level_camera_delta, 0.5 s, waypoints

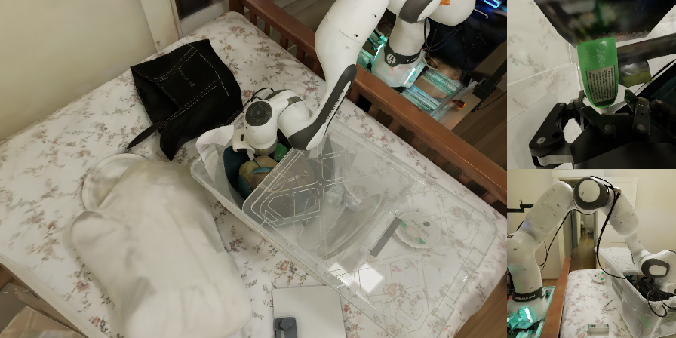R 44 1076 562, 7 99 10, 69 2 -73, 75. Camera 1123, 0 89 45, 100 0 0

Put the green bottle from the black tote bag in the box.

R499501497500500500499
